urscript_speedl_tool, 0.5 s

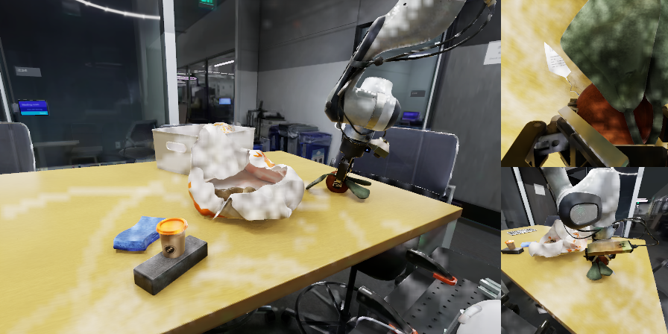R 316 267 813, -14 97 18, -49 9 -87, 66. Camera 296, 1 26 96, 100 -4 0

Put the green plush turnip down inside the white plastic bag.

speedl(in_tool([-0.026, -0.011, -0.131, 0.00, 0.00, 0.00]), a=5)
rq_move(174)
